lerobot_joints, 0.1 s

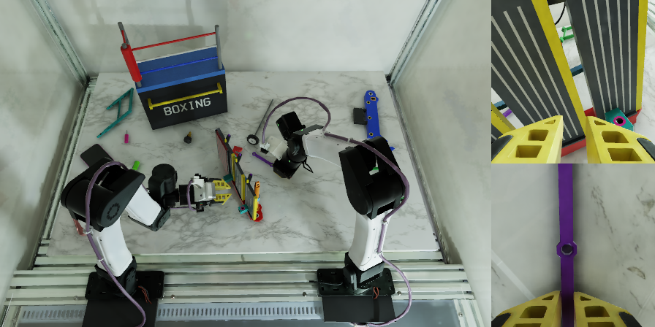R joints 25 110 67 -34 -7 -29, 346 -131 13, 16 20 -97, 80 -60 1, 7. L joints -25 105 18 71 55 29, 232 37 91, 14 -98 -15, -96 -10 -27, 15. Camera -170 -5 946, 50 -1 -87, -1 -100 1
{"right_j1.pos": 25.0, "right_j2.pos": 109.9, "right_j3.pos": 67.3, "right_j4.pos": -33.8, "right_j5.pos": -7.1, "right_j6.pos": -28.7, "right_grip.pos": 8, "left_j1.pos": -24.9, "left_j2.pos": 104.8, "left_j3.pos": 18.1, "left_j4.pos": 71.2, "left_j5.pos": 54.7, "left_j6.pos": 29.3, "left_grip.pos": 16}

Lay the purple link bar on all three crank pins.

{"right_j1.pos": 25.2, "right_j2.pos": 106.4, "right_j3.pos": 72.7, "right_j4.pos": -43.4, "right_j5.pos": -7.2, "right_j6.pos": -28.4, "right_grip.pos": 0, "left_j1.pos": -22.9, "left_j2.pos": 96.2, "left_j3.pos": 17.9, "left_j4.pos": 67.8, "left_j5.pos": 51.2, "left_j6.pos": 9.0, "left_grip.pos": 62}
